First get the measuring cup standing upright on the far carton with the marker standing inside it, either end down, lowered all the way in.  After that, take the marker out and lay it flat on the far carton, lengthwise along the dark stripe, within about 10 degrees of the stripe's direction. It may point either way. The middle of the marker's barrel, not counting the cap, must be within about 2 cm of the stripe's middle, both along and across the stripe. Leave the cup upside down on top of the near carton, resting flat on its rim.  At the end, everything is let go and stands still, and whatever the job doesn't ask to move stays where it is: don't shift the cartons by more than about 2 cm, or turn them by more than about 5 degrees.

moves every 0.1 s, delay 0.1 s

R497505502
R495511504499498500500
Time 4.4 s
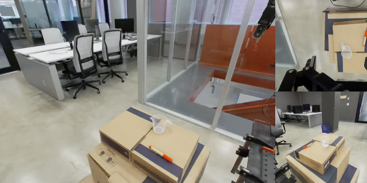C528 R592520370500595531430522432084e681479273

R489523509498497500500
R483533514497495499500
R484531514497495499500
R482535515497494499500
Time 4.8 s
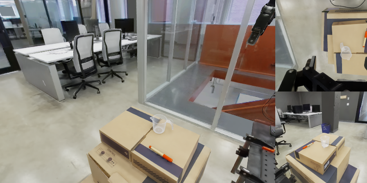C528 R589526372500596529432521430084e679477274

R481536517497493500500
R479539518497492500500
R484531515497493499500
R484531515497493499500
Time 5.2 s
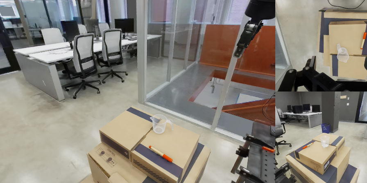C528 R584537376499596526435519426084e675472280

R482532517498493499500
R480537519498492499500
R485530516498493499500
R484532516498493498500
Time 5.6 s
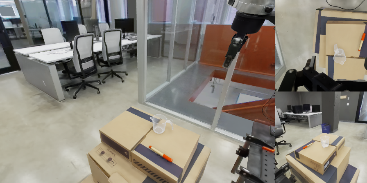C528 R579546380498597523439517422084e670467286

R483533517498493499500
R481538519498492499500
R485531516498494499500
R484533517498493498500
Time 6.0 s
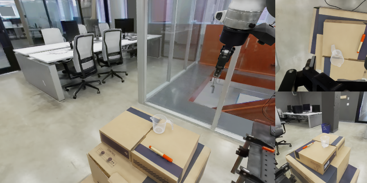C528 R575556383497598520443515419084e662462294

R482534518498493498500
R479537521497492499500
R483529518498494499500
R481530520498494498500
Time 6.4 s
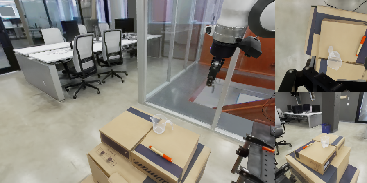C528 R571567387497598518448513416084e654458302

R479531522498493498500
R476535523497492499500
R480528521498494499500
R480531521497494499500
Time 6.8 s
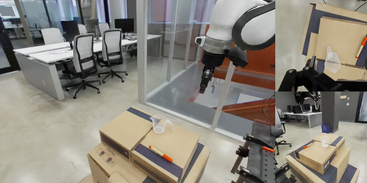C528 R566577391497599515453512413084e644456312

R478533521497493499500
R475537522497493499500
R478530519497494500500
R477532519497495500500
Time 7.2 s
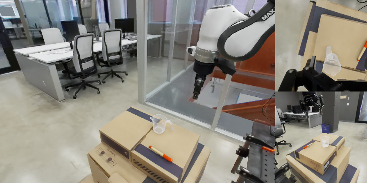C528 R562587395498599513458511410084e634457321

R476534520496494500500
R474538522496494500500
R478531519497495500500
R477533520497495500500
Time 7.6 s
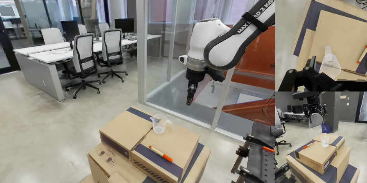C528 R557596399499600509463508408084e624460330

R476535521497494500500
R474538522497493501500
R477531519497495501500
R478534518497495501500
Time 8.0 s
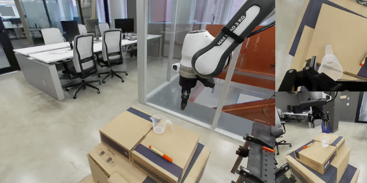C528 R553606403499600507468506406084e614465338

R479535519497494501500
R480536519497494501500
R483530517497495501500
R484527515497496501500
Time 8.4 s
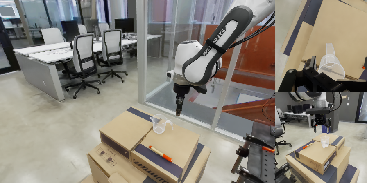C528 R549616406500600504473504404084e606471345

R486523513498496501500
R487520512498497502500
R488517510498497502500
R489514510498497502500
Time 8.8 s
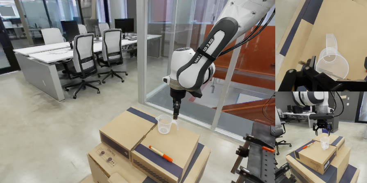C528 R546624408501600502476502403084e602476350

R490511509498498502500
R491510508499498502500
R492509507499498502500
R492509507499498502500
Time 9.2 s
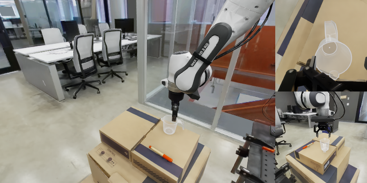C528 R545627409502600501478501402084e600479353

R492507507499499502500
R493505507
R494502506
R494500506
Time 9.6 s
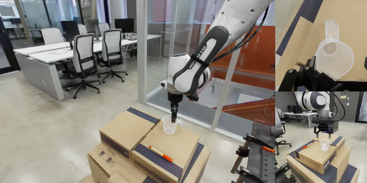C528 R545630410502600500479501402084e598481354

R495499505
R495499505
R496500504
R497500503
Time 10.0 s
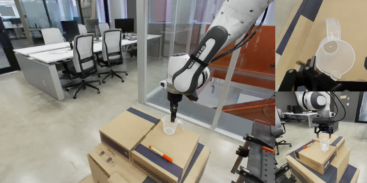C528 R544630410501600500479500402084e598481354

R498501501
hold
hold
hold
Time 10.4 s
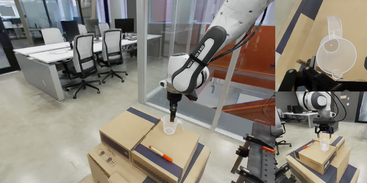C528 R543630411500600500479500402084e599481355

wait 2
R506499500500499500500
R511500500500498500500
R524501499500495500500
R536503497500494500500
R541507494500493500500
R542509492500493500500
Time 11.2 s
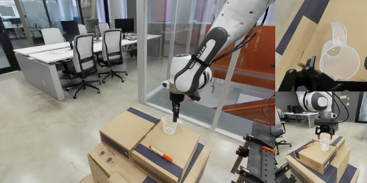C528 R548632412500600500484500401084e600481356

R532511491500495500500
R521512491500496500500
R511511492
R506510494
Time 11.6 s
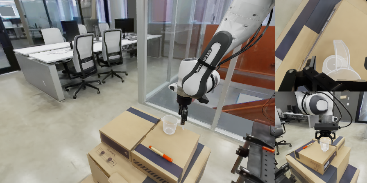C528 R557636412499600499487499401084e602482359

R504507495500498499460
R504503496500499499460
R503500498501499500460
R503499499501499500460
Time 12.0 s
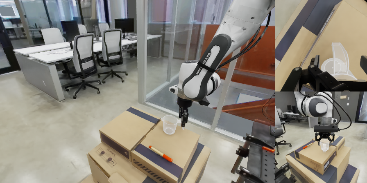C528 R557638411499600499488499401068e602483360

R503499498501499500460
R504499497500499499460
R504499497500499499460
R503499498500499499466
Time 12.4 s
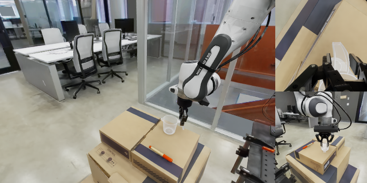C528 R557638411499600499488499401031e602483360

R503499498500499499474
R503499498500500500474
R503499498500501500474
R503499498
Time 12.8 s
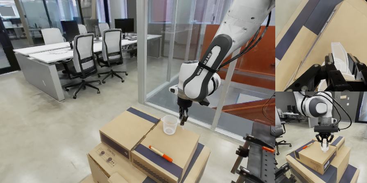C528 R557638411499600500490499401026e602483360

R502499498
R501499498
hold
R500495500
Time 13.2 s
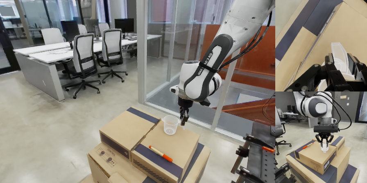C528 R558638410499600499489499401026e602483360

R499491500
R498484501
R498477501
R498476501
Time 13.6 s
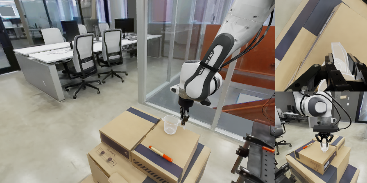C528 R558637410499600500489500401026e603481359

R499477500
R500483499
R500489499
R500494499
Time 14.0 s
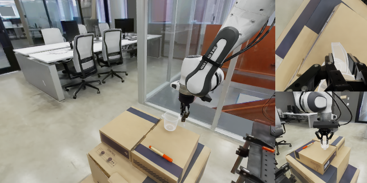C528 R558632410499600501489500401026e605478357

R499497499
R499497500
R498497500
R498497501
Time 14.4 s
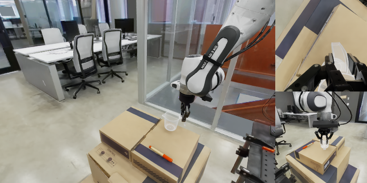C528 R558631410499600500489500401026e605478356

R498497502
R498498502
R498499503
R498501502
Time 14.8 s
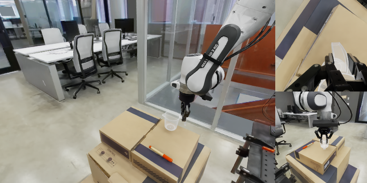C528 R558630410499600500489499401026e606477356

R498501502
R499502501
R499502500
R500503500
R500503500
R500503500
R500502500
R500502500
hold
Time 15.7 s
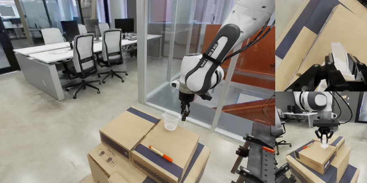C528 R558630410499600499489499401026e606477356

hold
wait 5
R496500500500502500490
R493500499500504500490
R484499497500509500490
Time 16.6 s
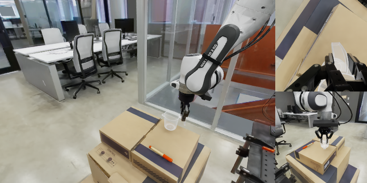C528 R558630410499600499488499401026e605478356

R477499494500513500490
R468498491499518500490
R462498488499522500490
R460497488498525500490
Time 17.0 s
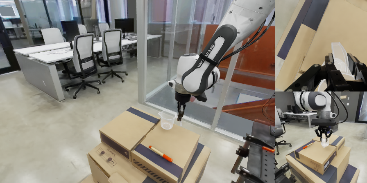C528 R551630409498600500475500403026e603478355

R459497488498526500490
R460498489498527500490
R460498490498527500490
R461499490498527499490
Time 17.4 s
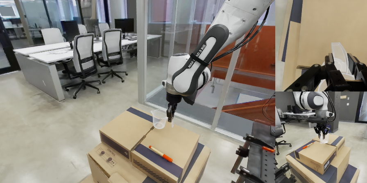C528 R539629405497600500451498413026e598480352

R461499490498527499490
R460500491498527500490
R460502490498527500490
R461504491498527500490
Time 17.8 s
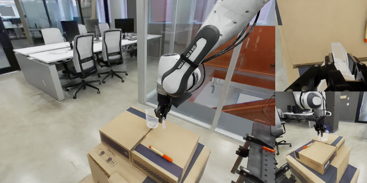C528 R527628402496600499429497429026e592483349

R462506491499527500490
R461507491499527500490
R461507490499527500490
R461507490498527500490
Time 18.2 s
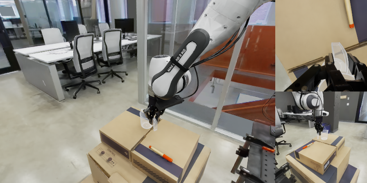C528 R516629400495600500413496451026e586486346

R461506491499527500490
R461507492499526500490
R463507492499524499490
R472506494499518499490
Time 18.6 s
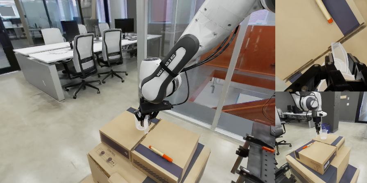C528 R505631397494600501403495476026e580491343

R476507495499514499490
R481508496499512500490
R483508497499510500490
R487507497499508500490
